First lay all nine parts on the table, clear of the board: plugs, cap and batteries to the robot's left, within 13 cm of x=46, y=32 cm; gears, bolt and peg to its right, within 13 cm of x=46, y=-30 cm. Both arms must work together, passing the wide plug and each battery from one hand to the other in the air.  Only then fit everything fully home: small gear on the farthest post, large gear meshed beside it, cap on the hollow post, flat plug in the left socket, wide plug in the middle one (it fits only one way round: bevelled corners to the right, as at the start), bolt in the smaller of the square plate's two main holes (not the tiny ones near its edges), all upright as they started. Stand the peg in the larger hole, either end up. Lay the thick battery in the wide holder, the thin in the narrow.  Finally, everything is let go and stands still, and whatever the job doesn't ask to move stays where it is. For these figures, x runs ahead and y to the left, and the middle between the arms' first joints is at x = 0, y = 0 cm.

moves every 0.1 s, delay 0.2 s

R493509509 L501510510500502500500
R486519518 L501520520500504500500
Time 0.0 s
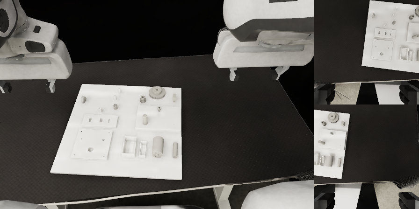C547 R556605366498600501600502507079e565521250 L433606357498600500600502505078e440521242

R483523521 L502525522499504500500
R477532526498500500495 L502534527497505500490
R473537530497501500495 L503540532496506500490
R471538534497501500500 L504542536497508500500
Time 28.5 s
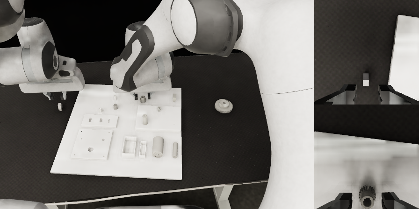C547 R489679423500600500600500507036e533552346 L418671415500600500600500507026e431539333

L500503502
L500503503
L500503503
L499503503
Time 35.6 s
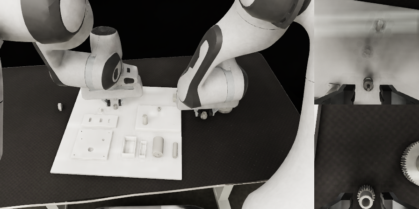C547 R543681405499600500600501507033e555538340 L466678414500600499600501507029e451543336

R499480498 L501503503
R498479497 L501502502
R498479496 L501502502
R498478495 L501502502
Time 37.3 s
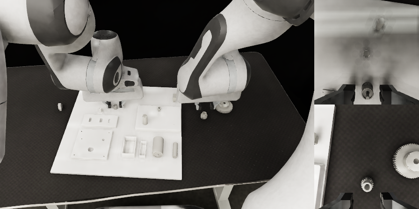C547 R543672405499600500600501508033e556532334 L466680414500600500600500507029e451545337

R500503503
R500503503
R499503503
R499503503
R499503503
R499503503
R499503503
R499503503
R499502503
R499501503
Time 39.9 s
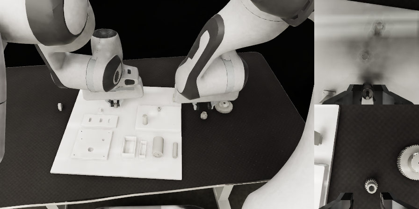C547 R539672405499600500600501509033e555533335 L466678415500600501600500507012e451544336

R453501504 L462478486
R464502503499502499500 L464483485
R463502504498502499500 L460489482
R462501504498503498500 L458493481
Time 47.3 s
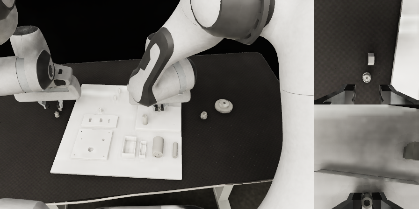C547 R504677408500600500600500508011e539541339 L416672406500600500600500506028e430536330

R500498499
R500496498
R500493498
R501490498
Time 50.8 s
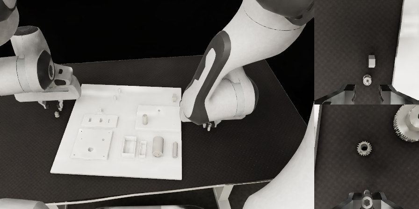C547 R545676389500600500600500506011e555530331 L416673407500600500600500507028e430537330

R505509492
R505508492
R505505493
R505503494
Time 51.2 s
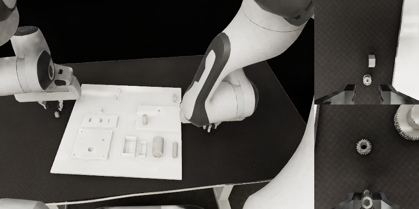C547 R545678389500600501600500506011e555531332 L416673407500600500600500507028e430537330

R505501494
R505500495
R505500495
R505500495
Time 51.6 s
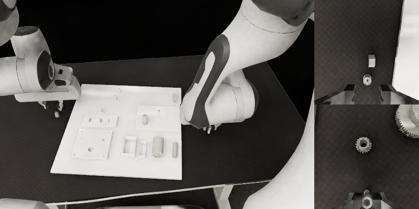C547 R545679388500600501600500506011e555532333 L416673407500600500600500507028e430537330

R503500495
R502500495
R501500495
R500500495
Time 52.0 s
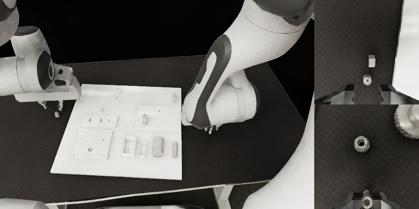C547 R546679388500600501600500508011e556532333 L416673407500600500600500507028e430537330

R500500496
R500500496
R500500496
R500500496
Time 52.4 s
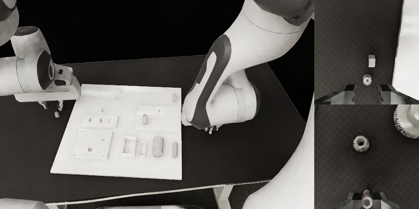C547 R546679388500600501600500508011e556532333 L416673407500600500600500507028e430537330

R499500497
R499500497
R499500498
R499500498
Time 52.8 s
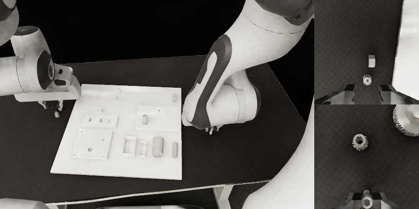C547 R546679387500600501600500508011e556532333 L416673407500600500600500507028e430537330

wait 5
R499499500499500500518
R499497500500500500518
R499495501500500500517
R499491505
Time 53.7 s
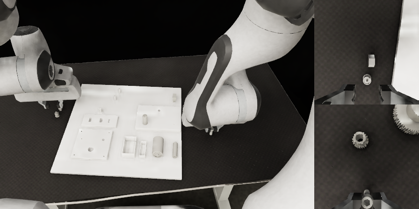C547 R546679386500600500600500508020e556531333 L416672407500600500600500507028e430536330

R497476508
R495462509
R481460512
R468463513503501500500
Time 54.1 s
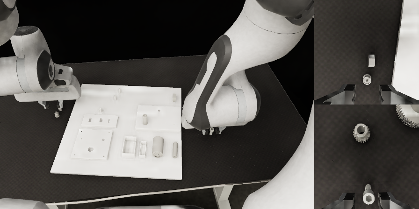C547 R546678385500600497600500508028e556530331 L416672407500600500600500507028e430536330

R457470512503501500500
R463481510503502500500
R460487512503503500500
R458490516503503500500
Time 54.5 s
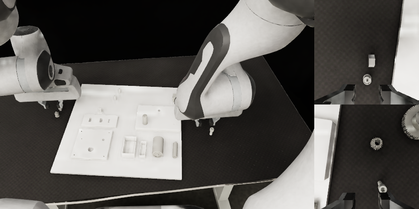C547 R537670386499600498599501510028e554526325 L416672407500600500600500507028e430536330

R453491519502503500500
R460492520502503500500
R457493520502503500505
R455495521502504500505
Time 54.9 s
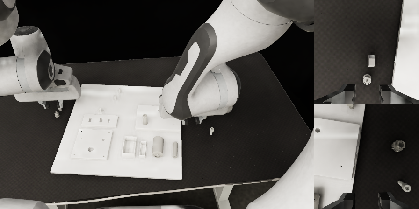C547 R527668386499600498599501510028e551526323 L416672407500600500600500507028e430536330

R450496522502504500505
R457498521502503500500
R455499521502503499500
R457500521502503499500
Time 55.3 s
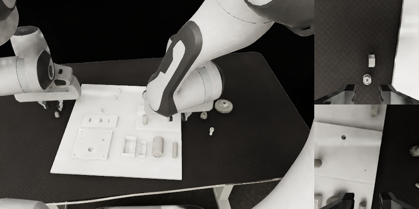C547 R514665387499600498599501510031e547526323 L416672407500600500600500507028e430536330

R458499521502503499500
R461499521503503499500
R468500520503503500500
R473502519503503499505
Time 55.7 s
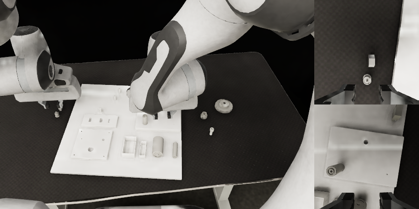C547 R505665388499600498600501510031e543528324 L416672407500600500600500507028e430536330

R477504518502502499505
R479504518502502499500
R481504518503502499500
R481504517503503499500
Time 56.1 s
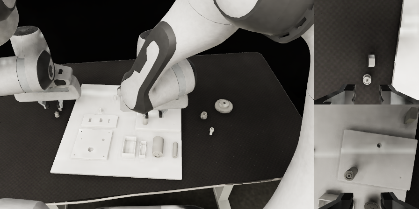C547 R499665389499600498600501510033e541529325 L416672407500600500600500507028e430536330

R482504517503503499500
R482504517503502499500
R484503517503502499500
R487502516503502499500
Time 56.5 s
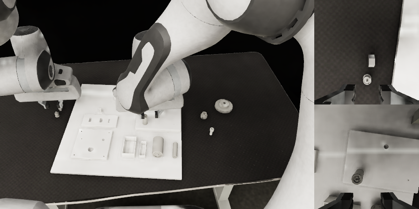C547 R496666390499600497600501509033e539530326 L416672407500600500600500507028e430536330

R489501515503502499500
R490500515503502499500
R491499515503503499500
R491499515503503499500
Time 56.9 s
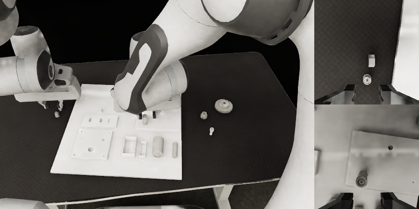C547 R494667390499600497600501510033e539531327 L416672407500600500600500507028e430536330

R492500513503502499500
R496501509
R499502505
R502501503
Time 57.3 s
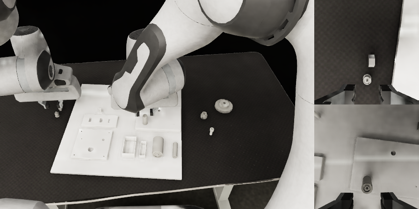C547 R492667393499600499600501508033e538532328 L416672407500600500600500507028e430536330

R502500501
R502499500
R501498499
R500498499
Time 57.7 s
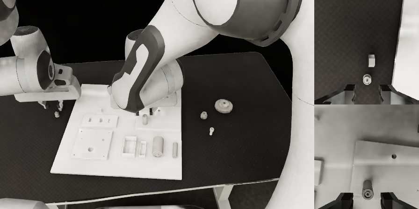C547 R492668394500600500600500507033e537533329 L416672407500600500600500507028e430536330

R500498499
R500498499
R501498499
R501498499
R501498499
R501503499
R501508499
R501511499
R501513499
R500515499
R500516499
R500516500
R499514500
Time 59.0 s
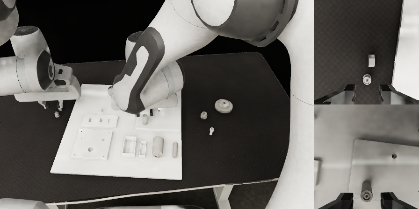C547 R492669394500600500600500507034e537534330 L416672407500600500600500507028e430536330

R499513501
R499510501
R499509502
R499508502
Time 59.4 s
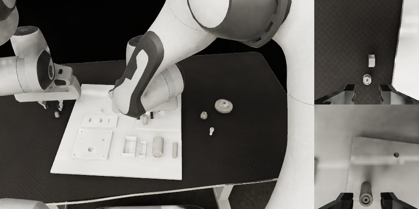C547 R493672394500600500600500507034e536535331 L416672407500600500600500507028e430536330

R498507502
R498507502
R498506502
R499506502
R499505502
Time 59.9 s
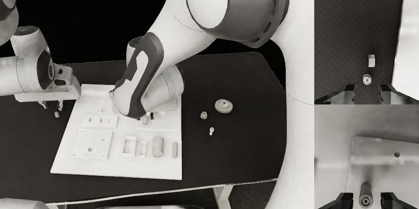C547 R492672394500600500600500507034e536535331 L416672407500600500600500507028e430536330

R499502502
R499500502
hold
hold
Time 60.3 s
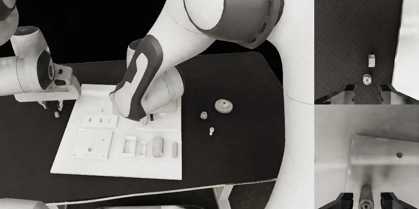C547 R492674394500600500600500507034e535536332 L416672407500600500600500507028e430536330

hold
hold
hold
R500499499500500500466
R500499499500500500466
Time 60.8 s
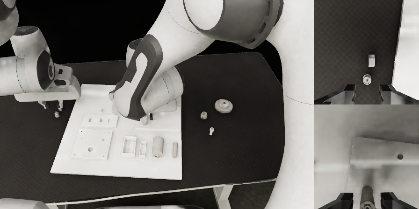C547 R492674394499600500600501507034e535537332 L416672407500600500600500507028e430536330

R500499499500500500480
R501499499500500500485
R501499499500500500485
R501499499500500500485
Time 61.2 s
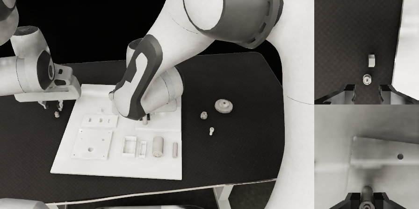C547 R492674394499600500600501507015e535536332 L416672407500600500600500507028e430536330

R501497498
R501495498
R501492498
R501489498
R501485498
R501482498
R501478497
R501475497
R501474496
R501474496
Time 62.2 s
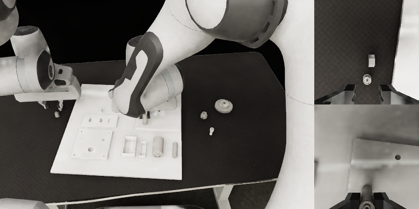C547 R492672395500600500600500507016e536535331 L416672407500600500600500507028e430536330

R502476494
R503479491
R518487491
R533494490
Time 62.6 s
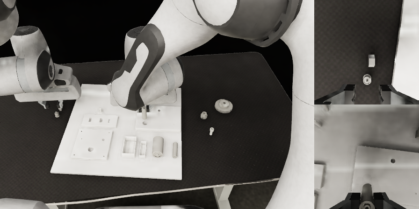C547 R492665396500600502600500507015e537532328 L416672407500600500600500507028e430536330

R534498491
R542500493
R546501495
R550502495
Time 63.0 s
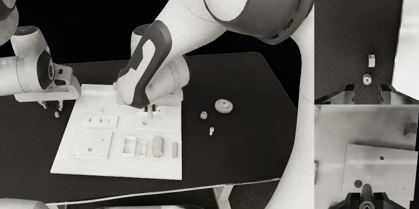C547 R498665395501600501600499506015e540531327 L416672407500600500600500507028e430536330

R539500495
R540500494
R541500494
R546501494500498502490
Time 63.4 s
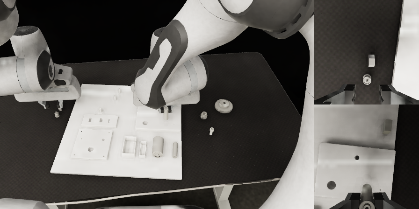C547 R510667396501600500600499505015e544530327 L416672407500600500600500507028e430536330

R537500494
R539500494
R540500494500498502490
R543500494501498502490
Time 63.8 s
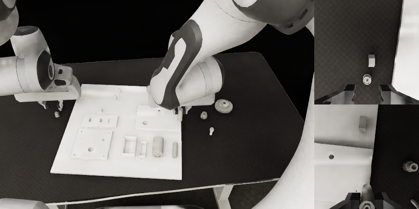C547 R522668396502600500600498506015e548529328 L416672407500600500600500507028e430536330

R537499494501498502490
R533501494501498503490
R527503494500498503490
R524504494500498503490
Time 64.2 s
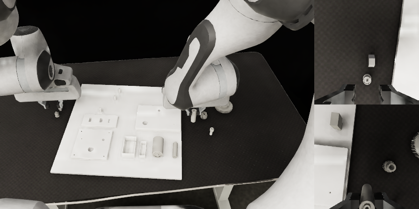C547 R533670396502600500600498506015e551529329 L416672407500600500600500507028e430536330

R520505495
R517505495
R511505495
R507507496
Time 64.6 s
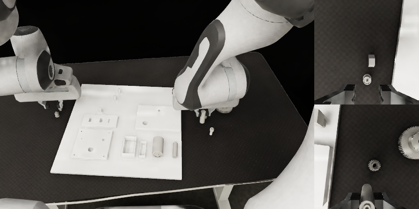C547 R541671396501600500600499506015e554529330 L416672407500600500600500507028e430536330

R504509496
R502512496
R502511497
R502512497
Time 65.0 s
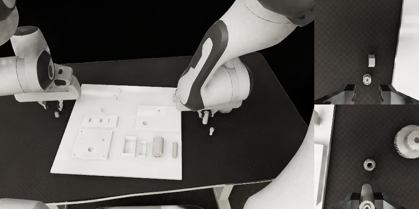C547 R542672396501600500600499506015e555529330 L416672407500600500600500507028e430536330

R502512498
R502510498
R502508499
R503506499
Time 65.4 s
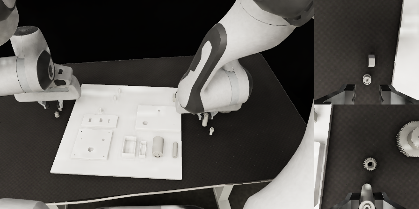C547 R542674395501600500600499507015e555531332 L416672407500600500600500507028e430536330

R503504500
R503503500
R503503500
R502503500
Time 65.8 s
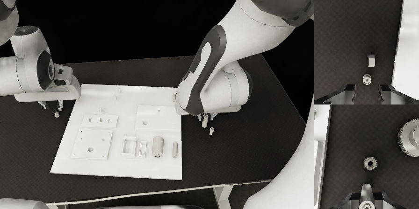C547 R542675395501600500600499506015e555531332 L416672407500600500600500507028e430536330

R501503499
R499502499
R498501499
R497500499
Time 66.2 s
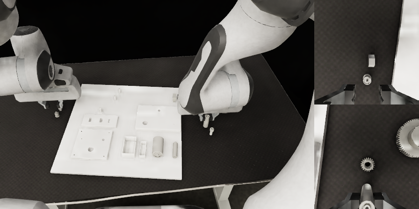C547 R543675395500600500600500507015e555531333 L416672407500600500600500507028e430536330

R498500499
hold
hold
hold
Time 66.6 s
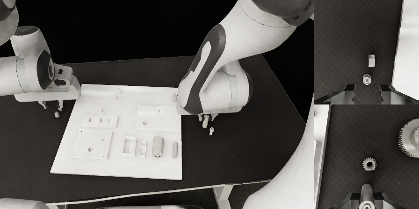C547 R542676395499600500600501508015e555532333 L416672407500600500600500507028e430536330

hold
R501499499500501499518
R501497499500501499518
R501495499500500499518
R501493499
R500479500
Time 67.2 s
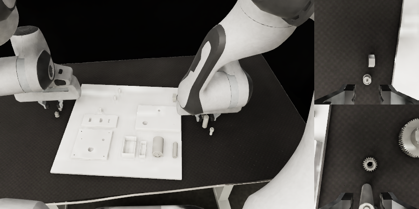C547 R542676395499600500600501508033e555532333 L416672407500600500600500507028e430536330

R500465500
R493462511494502499500
R485462520489503499500
R477473532484504500500
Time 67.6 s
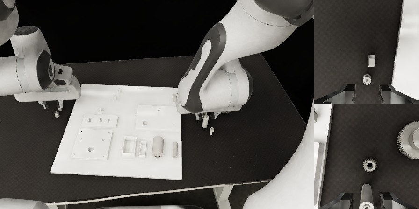C547 R542673396499600500600501508034e555531332 L416672407500600500600500507028e430536330

R472487541482505500500
R472499542483505500500
R472509544482506499500
R472516545481506498500
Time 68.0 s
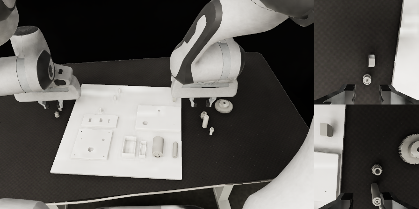C547 R537665402498599486600502505034e555530330 L416672407500600500600500507028e430536330

R473516544481506498500
R472514546482506498500
R474511544483506497500
R476508540485506497500
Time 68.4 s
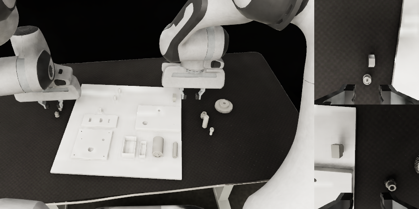C547 R529668414496594467600504501034e552541343 L416672407500600500600500507028e430536330

R480505535487505496500
R485502526491504496500
R488501522493504496500
R490500518494504496500
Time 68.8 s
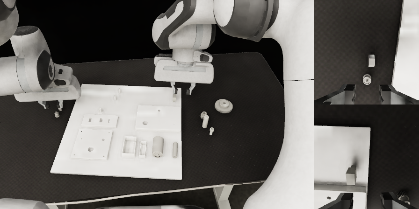C547 R523671422495589456600505497034e551552351 L416672407500600500600500507028e430536330

R491499516494503496500
R492498515494503496500
R492498514495503495500
R492498513495503495500
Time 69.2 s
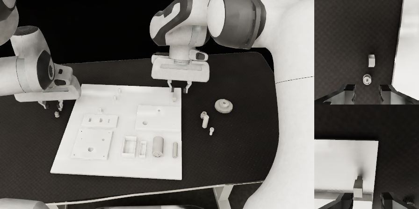C547 R521673425494587451600505496034e550560355 L416672407500600500600500507028e430536330

R492498513495503495500
R493497512496503495500
R495496510497502495500
R496495508498502495500
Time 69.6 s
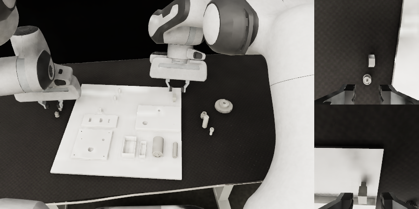C547 R519675428493585447600505495034e549565358 L416672407500600500600500507028e430536330

R497493505498502495500
R498492504499502495500
R498491504499502495500
R498491504499502495500
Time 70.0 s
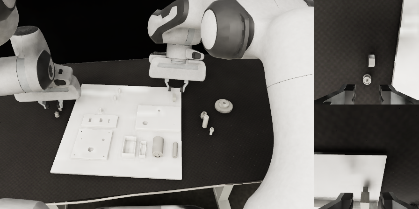C547 R519676429493584446600505494034e548568359 L416672407500600500600500507028e430536330

R498492503499501496500
R500496503500500497500
R502500502
R504502501
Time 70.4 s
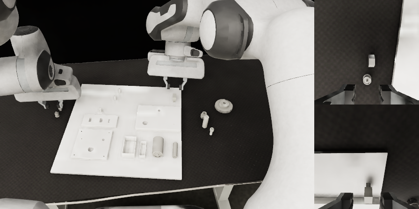C547 R517673430494584446600502492034e548568359 L416672407500600500600500507028e430536330

R505503500
R504501500
R502500500
hold
